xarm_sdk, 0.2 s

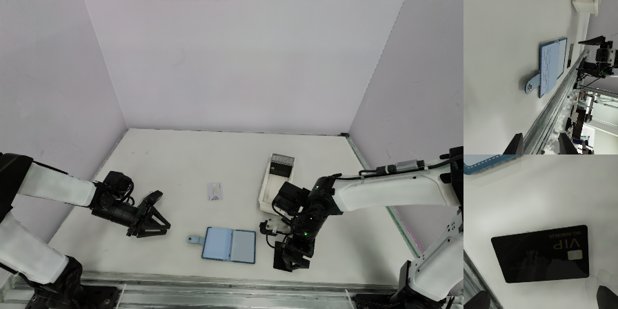R 135 -160 35, -6 11 -99, 93 -36 -10, 87. L 181 215 65, -6 -88 -47, -3 -47 88, 30. Camera -183 19 664, 76 0 -65, 2 -100 2
right.set_servo_cartesian([134.9, -160.4, 35.1, -174.3, -4.8, 68.5])
right.set_gripper_position(791)
left.set_servo_cartesian([181.0, 215.3, 64.7, 118.1, 0.2, -4.0])
left.set_gripper_position(273)

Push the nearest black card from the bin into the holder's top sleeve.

right.set_servo_cartesian([139.5, -164.2, 35.1, -179.7, -0.6, 79.1])
right.set_gripper_position(850)
left.set_servo_cartesian([181.1, 215.3, 64.8, 118.1, 0.3, -3.9])
